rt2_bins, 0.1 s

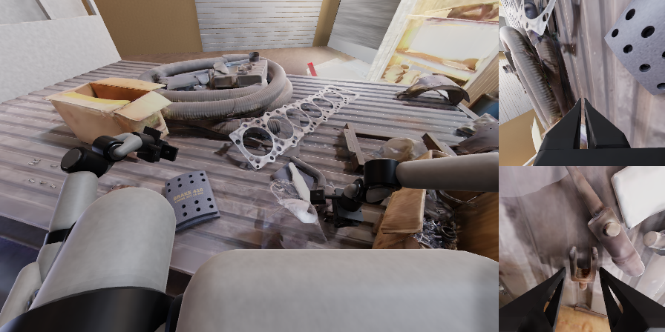R 331 -232 14, -1 0 -100, 97 -25 -1, 52. L 533 343 145, 63 -32 -71, -63 32 -71, 4. Base. Camera 65 61 536, 70 0 -72, 0 -100 0

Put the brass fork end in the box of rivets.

0 128 128 128 128 128 128 218 128 128 128 128 128 128 241 128 128 128
